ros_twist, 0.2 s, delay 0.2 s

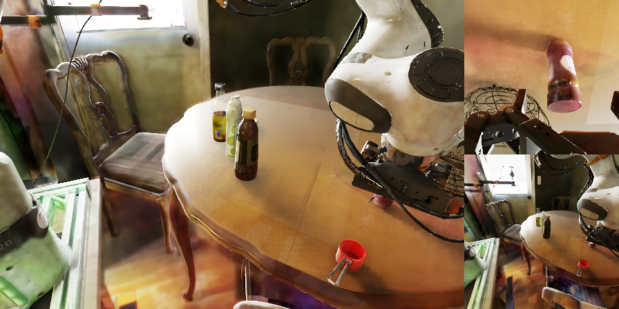R 727 -104 133, 52 32 -79, -52 85 0, 88. Camera 228 -396 483, 31 78 -55, 93 -37 1

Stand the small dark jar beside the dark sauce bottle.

twist: {linear: {x: 0.076, y: 0.066, z: -0.101}, angular: {x: 0.00, y: 0.00, z: 0.00}}
gripper: {position: 0.088}
